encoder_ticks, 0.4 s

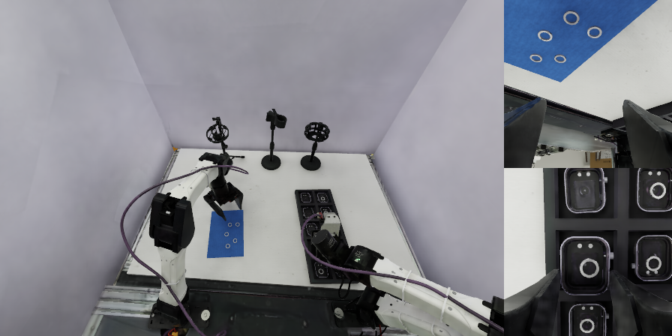R joints 46 56 29 -31 30 37, 203 -190 72, 70 -1 -71, 0 -100 1, 43. L joints -18 120 105 -81 8 -56, 331 146 108, -13 -10 -99, 63 -78 -1, 70. Camera -77 43 832, 66 2 -75, 0 -100 -3
2569,2681,2378,1699,2395,2473,43,1845,3414,3248,1124,2140,1407,70

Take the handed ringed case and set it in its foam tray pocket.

2562,2694,2350,1762,2388,2462,0,1845,3414,3248,1124,2140,1407,70
